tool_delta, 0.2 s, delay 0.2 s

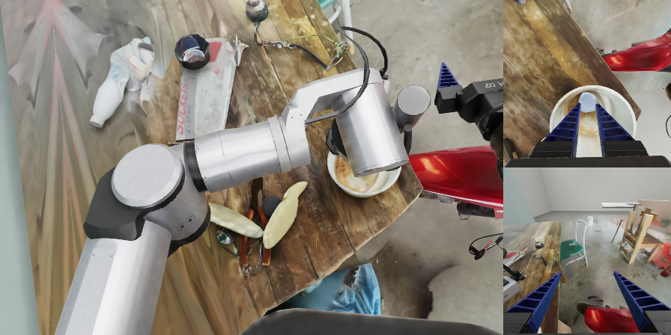R 261 522 377, -4 27 96, 100 -1 4, 103. L 89 681 310, 11 94 32, 94 0 -34, 30. Camera 714, -17 90 39, 98 18 0

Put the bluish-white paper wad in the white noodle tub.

L499499505500500500511
